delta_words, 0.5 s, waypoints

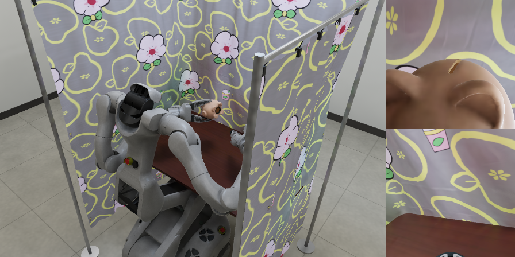R 228 1055 1499, -16 30 94, 92 38 4, 1. L 89 961 1584, 95 8 30, 0 -97 24, 102. Camera 1236, 0 56 83, 100 0 0

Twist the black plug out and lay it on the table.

R right 39 down 97 near 25 tipnear 26 cw 6 tipright 16 close 1 L close 40
